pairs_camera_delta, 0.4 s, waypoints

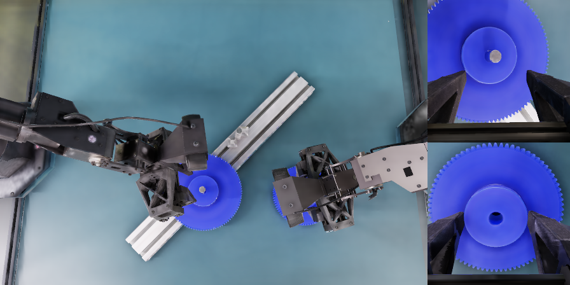R 184 103 747, -21 29 93, -27 -94 23, 55. L -44 79 681, 52 36 77, 15 85 -50, 51. Camera 787, -3 -23 -97

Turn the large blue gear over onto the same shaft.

R: position x=+0 y=-4 z=-12 rotation rx=-0.3 ry=+0.0 rz=+0.7 grip=-15 | L: position x=-9 y=-11 z=-27 rotation rx=-34.3 ry=-21.9 rz=-31.1 grip=-1
